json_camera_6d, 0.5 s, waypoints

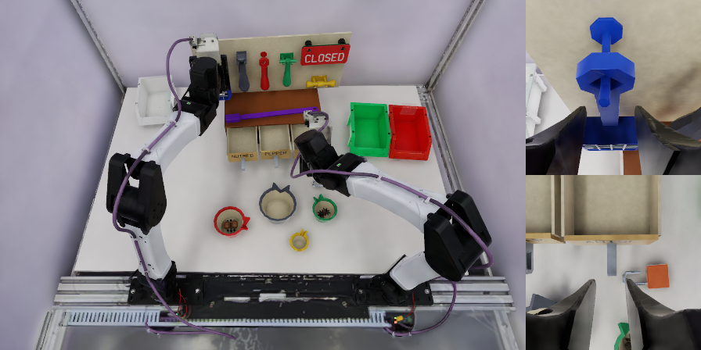R 136 -39 953, -3 -34 94, 100 -5 1, 30. L -141 -295 969, -4 -74 67, 100 -6 -1, 45. Camera 957, -3 -49 -87
{"right": {"position": [0.136, -0.039, 0.953], "rotation": [-0.046, -0.937, -0.346, 0.998, -0.054, 0.012], "gripper": 0.030}, "left": {"position": [-0.141, -0.295, 0.969], "rotation": [-0.043, -0.669, -0.742, 0.998, -0.057, -0.007], "gripper": 0.045}}

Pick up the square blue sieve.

{"right": {"position": [0.136, -0.039, 0.953], "rotation": [-0.045, -0.937, -0.346, 0.999, -0.053, 0.013], "gripper": 0.030}, "left": {"position": [-0.141, -0.295, 0.969], "rotation": [-0.042, -0.671, -0.740, 0.998, -0.056, -0.006], "gripper": 0.000}}
